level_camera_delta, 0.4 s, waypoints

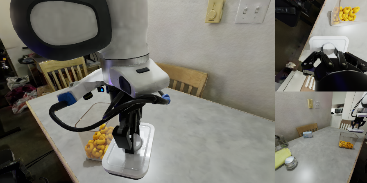R -24 268 245, 1 100 0, 24 0 97, 50. Camera 440, -2 46 89, 100 4 0

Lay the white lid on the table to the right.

R519600502500498501461
